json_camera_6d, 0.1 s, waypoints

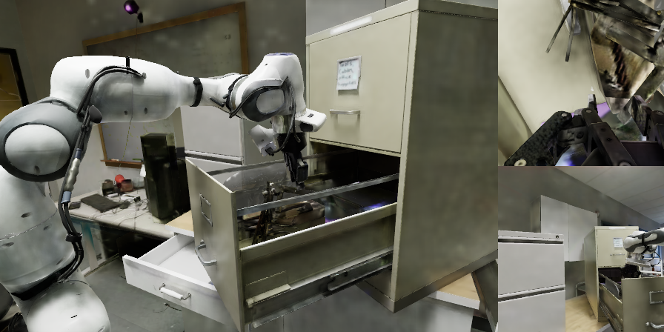R 137 47 776, 20 86 47, -21 -43 88, 42. Camera 589, -5 -97 -24
{"arm": {"position": [0.137, 0.047, 0.776], "rotation": [-0.957, 0.275, -0.094, -0.210, -0.430, 0.878], "gripper": 0.042}}

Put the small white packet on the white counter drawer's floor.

{"arm": {"position": [0.159, 0.099, 0.769], "rotation": [-0.980, 0.186, -0.078, -0.155, -0.449, 0.880], "gripper": 0.042}}
